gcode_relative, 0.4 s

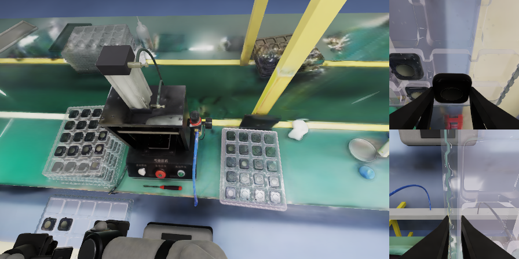R 254 90 69, -1 -1 -100, 1 100 -1, 12. L 197 306 106, -2 26 -97, -100 -1 1, 38. Camera 350 -176 671, 43 7 -90, 6 -100 -5

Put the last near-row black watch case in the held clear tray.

T1 G91 G1 X0.0 Y0.0 Z0.0 A0.0 B0.0 C0.0 S0.0
T2 G91 G1 X-1.1 Y0.3 Z-10.5 A0.0 B0.1 C0.0 S25.4
